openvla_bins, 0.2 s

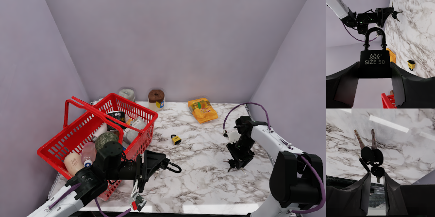R 370 270 780, -1 70 71, 93 -25 25, 25. L -10 198 582, 96 15 24, -27 73 63, 57. Camera 826, 1 -70 -72

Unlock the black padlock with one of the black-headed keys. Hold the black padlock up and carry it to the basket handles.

128 130 130 128 128 129 29 128 128 128 128 128 128 98
